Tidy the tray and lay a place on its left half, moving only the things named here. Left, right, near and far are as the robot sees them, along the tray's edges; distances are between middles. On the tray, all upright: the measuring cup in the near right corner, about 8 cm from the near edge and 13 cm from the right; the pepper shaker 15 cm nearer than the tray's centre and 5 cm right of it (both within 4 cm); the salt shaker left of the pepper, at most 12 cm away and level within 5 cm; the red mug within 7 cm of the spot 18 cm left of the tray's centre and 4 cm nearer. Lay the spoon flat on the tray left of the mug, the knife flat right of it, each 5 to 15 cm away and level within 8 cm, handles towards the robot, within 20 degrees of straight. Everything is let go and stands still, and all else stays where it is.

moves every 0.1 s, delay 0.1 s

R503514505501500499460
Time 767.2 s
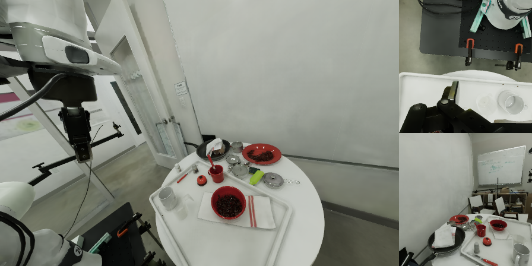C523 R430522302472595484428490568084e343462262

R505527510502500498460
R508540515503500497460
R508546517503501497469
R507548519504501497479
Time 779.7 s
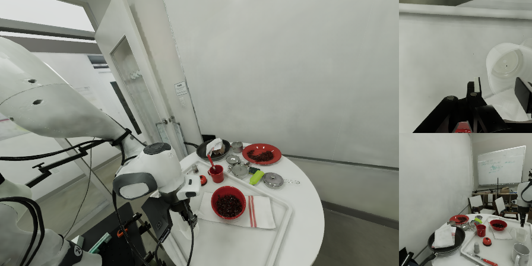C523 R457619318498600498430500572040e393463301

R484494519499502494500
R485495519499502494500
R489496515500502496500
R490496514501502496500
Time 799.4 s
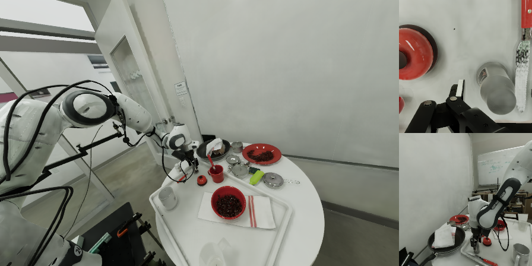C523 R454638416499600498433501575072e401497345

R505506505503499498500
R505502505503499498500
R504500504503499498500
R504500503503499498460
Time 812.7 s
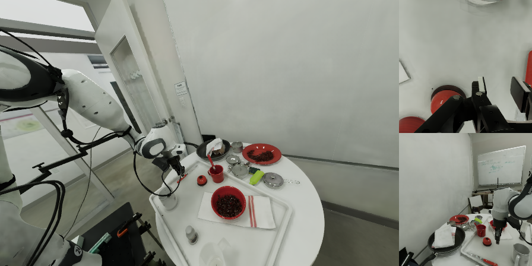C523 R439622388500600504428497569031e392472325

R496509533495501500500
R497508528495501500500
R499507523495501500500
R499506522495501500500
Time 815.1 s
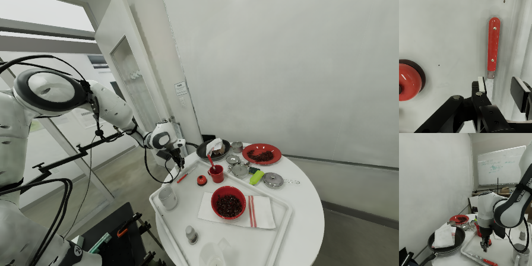C523 R435625410501600500427501569031e392481337

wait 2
R499514499
R498529499
R498542499
R500550502
R501540505
R502530508503501500500
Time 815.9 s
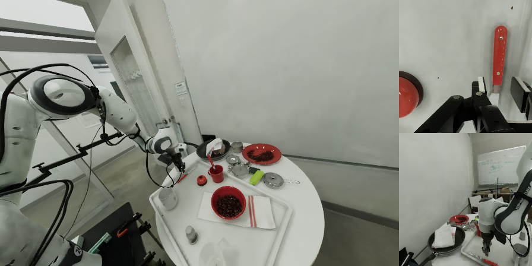C523 R434635407500600497427502569031e393485340

R502520509504501500500
R502517509504501500500
R501518508504501500500
R500518508504501500500
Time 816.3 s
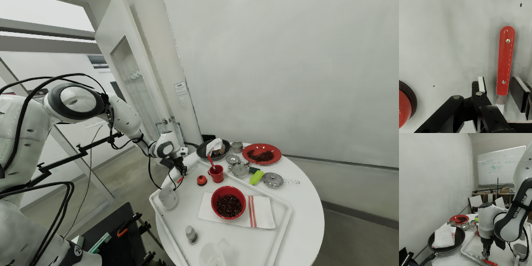C523 R435642407500600497427502569031e395490344

R500517507504501500500
R500512507504501500500
R500508507504501500500
R500504507504501500500
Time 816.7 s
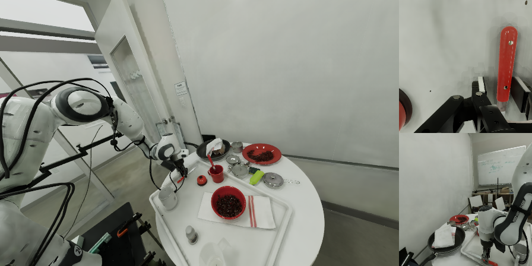C523 R435646407501600497427502568031e396493345

R500503507504501500500
R500502506503501500469
R499502506503501500469
R499502505503501501473
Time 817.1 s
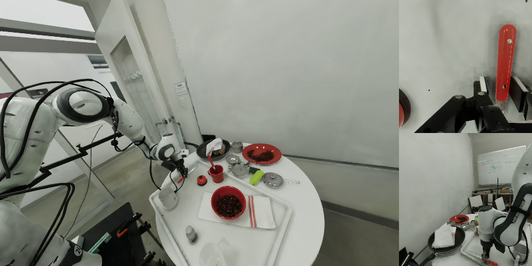C523 R435646408501600498427502568023e396493346

R499502503502501501482
R500502501502501501487
R500502500501501501487
R500502499501500501487
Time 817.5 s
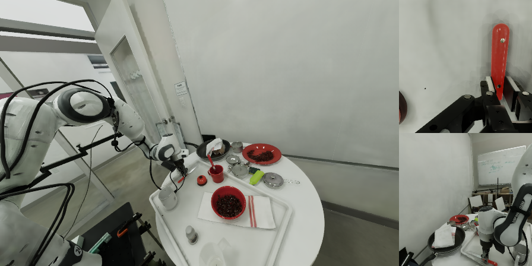C523 R435646409501600500428501569013e396493345

R499502499
R499502499
R499502499
R499502499
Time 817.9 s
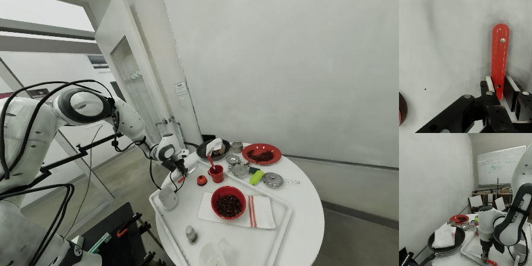C523 R435646409500600500428500570013e397493345

R499496499
R499490499
R500483495
R501476491
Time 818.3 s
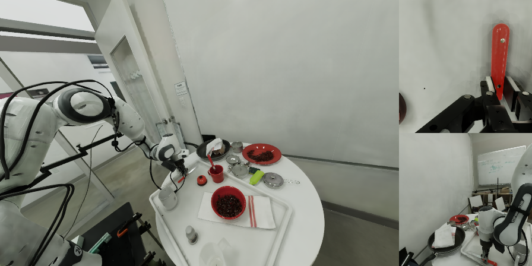C523 R435646410500600501428500569013e397493345

R501476491
R500476492
R499479492
R498482493
R498484493
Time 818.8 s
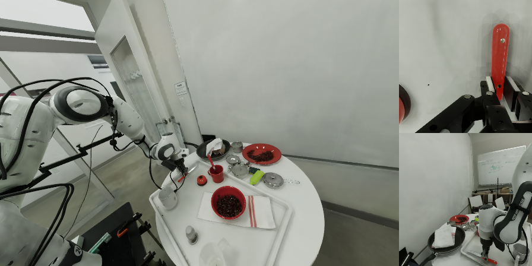C523 R436644409500600501428499569013e397492344

R498484493
R499485494
R499488495
R499493495
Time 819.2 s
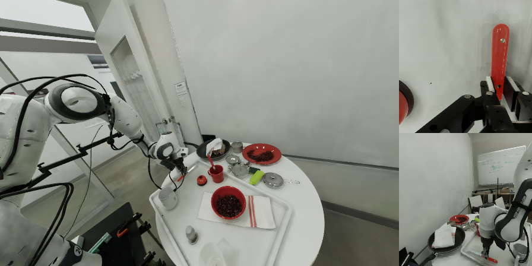C523 R435641409501600502428499569013e396490343

R500498496
R501502498
R501503500
R502503501
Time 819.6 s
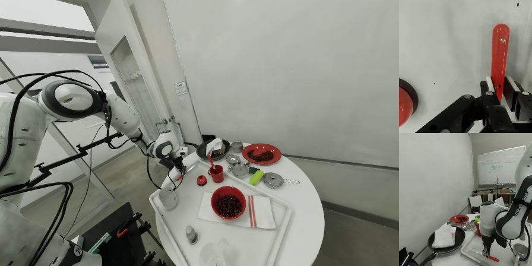C523 R435639407500600501428499569013e396488341

R502503502
R502503502
R501503502
R501503503
R501503503
R501503503
R501503503
R501502503
R501501502
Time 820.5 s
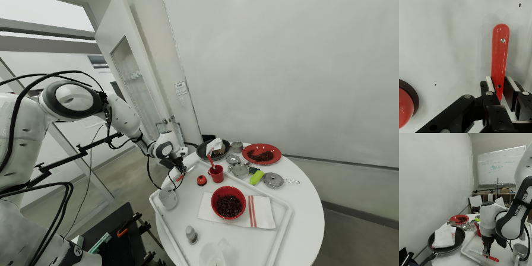C523 R435640407500600500428500569013e396488342

hold
hold
hold
hold
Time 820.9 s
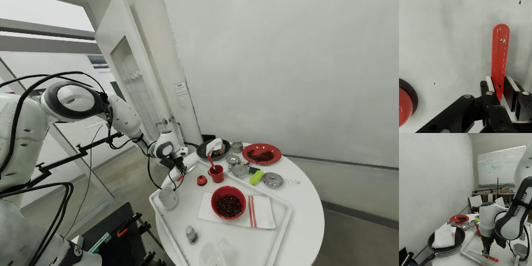C523 R435640408500600500428500569013e396488342

hold
R505494487500501499490
R510489475
R515483464500502499490
R516477456
R515471453
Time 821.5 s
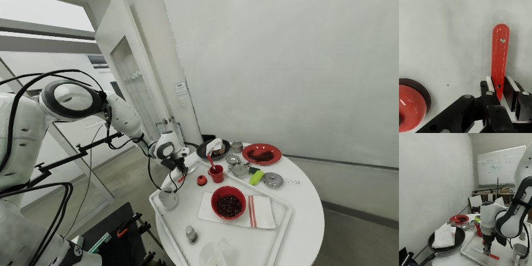C523 R439639403501600499428501570013e397487340

R514469452502502500490
R512468451
R511470451
R509472450502501500490
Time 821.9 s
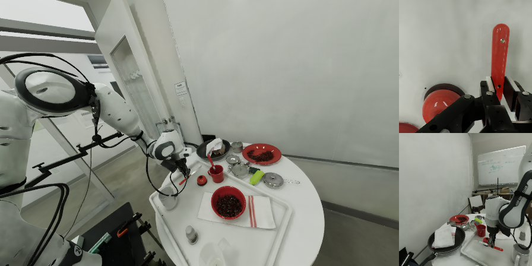C523 R445634391500600498430501571013e398481333

R507475449
R504479448502502500490
R502483447502502499490
R498491448503502499490
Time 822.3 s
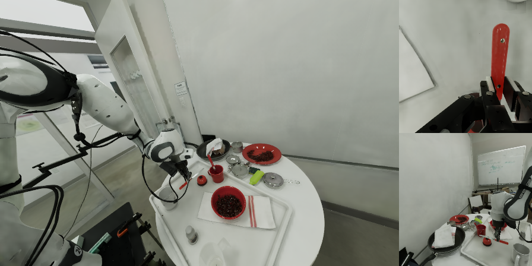C523 R449629377499600498430501572013e398476326

R495497449503502499490
R491507452503502499490
R489514456503502498490
R490511470503501498490
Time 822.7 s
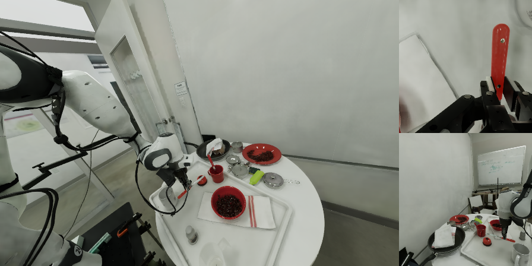C523 R449630363499600498432501573013e399473321

R490515478503501498490
R492519486503501499490
R493522489503502499490
R495519492503501499490
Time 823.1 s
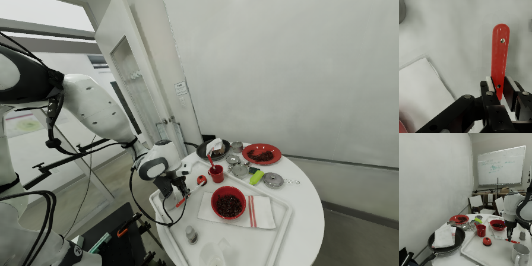C523 R447635356499600498432501573013e401474320

R497518495502501499490
R499515497502501499490
R500513500503501498490
R501512501503501498490
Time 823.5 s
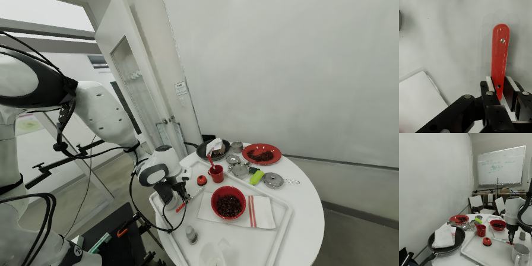C523 R445640353499600498432501574013e404477323

R501508502503501498490
R502508502503501499490
R503508503503501499490
R503509503503501499490
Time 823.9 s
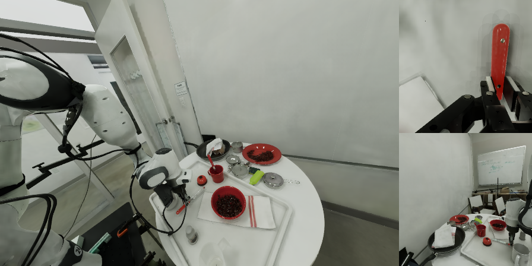C523 R445643353499600498432501574013e406479324

R503510503503501499490
R503508503503501499490
R502505503503501499490
R502502503503501499490
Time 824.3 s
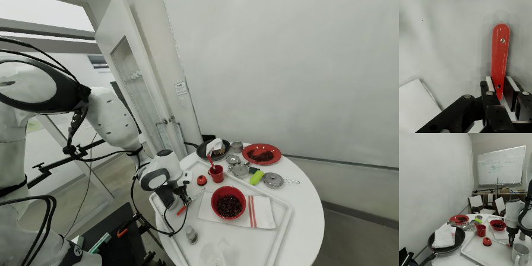C523 R445645353499600498432501574013e407481325

R502501502
R502501502
R502501502
hold
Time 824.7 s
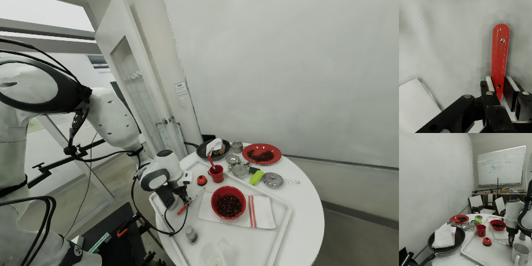C523 R445646354499600499433500574013e408481325

hold
hold
hold
hold
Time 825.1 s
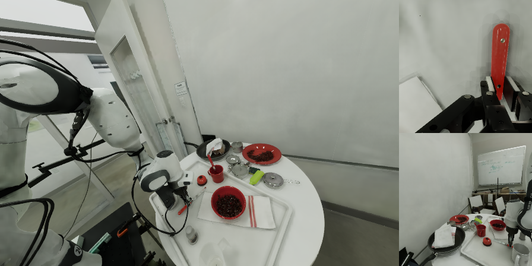C523 R446646354500600501433500574013e409481324

R498500499
R498500499
R498500499499500500516
R498500499499500500516
R498500499499500500516
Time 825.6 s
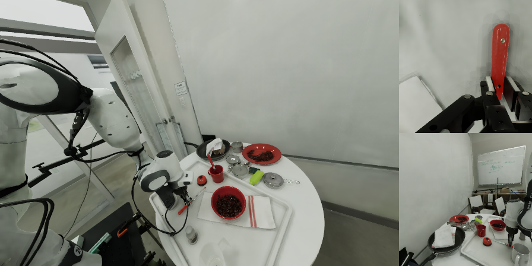C523 R446646354500600501433500574018e409481324

R498500499499500500508
hold
hold
hold
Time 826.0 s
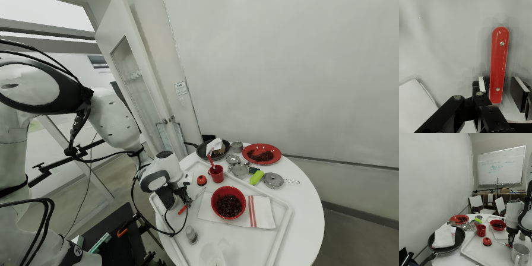C523 R445646354500600500433500574030e409482324

R501498499
R501498499
hold
hold
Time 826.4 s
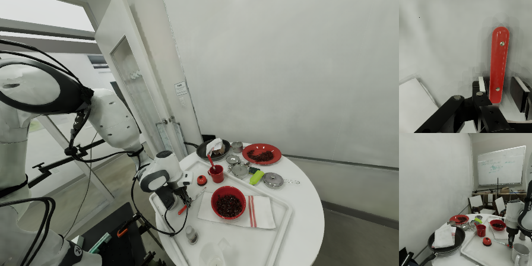C523 R445646354500600500432500574030e408482325

R500493500
R500487501
R502478503499507502500
R503470504497514504500
R506465507495520507500
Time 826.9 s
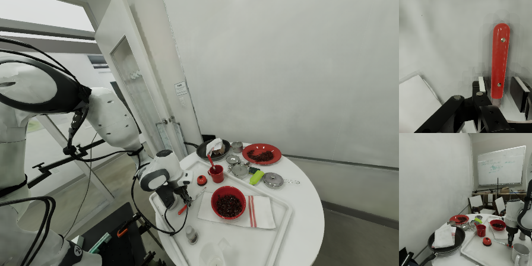C523 R446644354500600500435501576030e407480324

R511464512495523509500
R515466516495525510500
R518470517495526510500
R521474517496527511500
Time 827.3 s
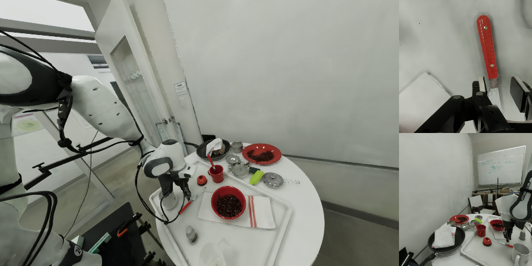C523 R449635357492600496453500588030e402475322

R522478517496527511500
R523480518496527511500
R524482518497527512500
R525485519498527512500
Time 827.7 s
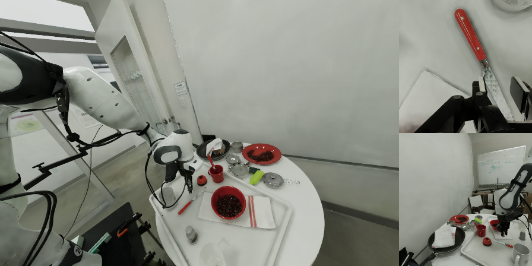C523 R455627362482598497479499598030e402475321

R527488518498527512500
R529491517499527513516
R530492517499528513516
R531493518500528513512
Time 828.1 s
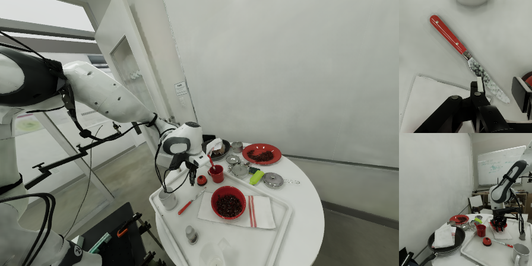C523 R461621368472596503505498600038e405477321

R531493519500527513500
R531493519501527513500
R531493520502527513500
R531494519503527512500
